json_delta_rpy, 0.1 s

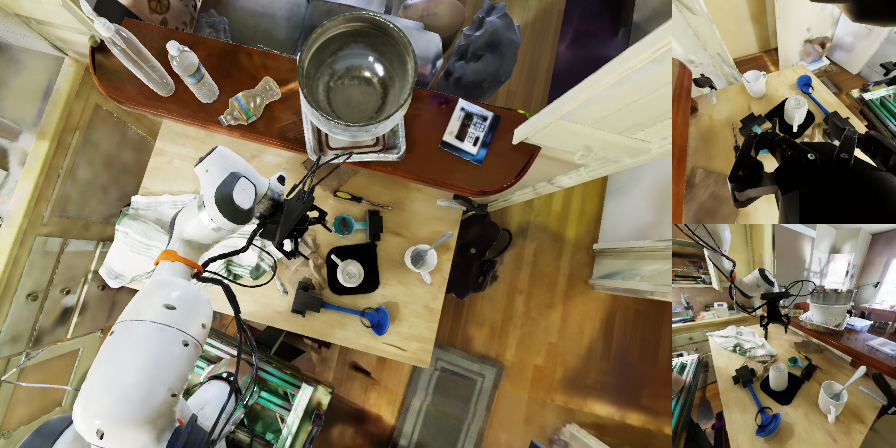R 501 -81 198, -17 -76 -63, -97 24 -3, 87. Camera 486 -137 989, 10 5 -99, 42 -91 0

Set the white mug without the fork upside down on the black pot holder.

{"arm": {"rotation": {"roll": 0.2, "pitch": 0.0, "yaw": 0.1}}}
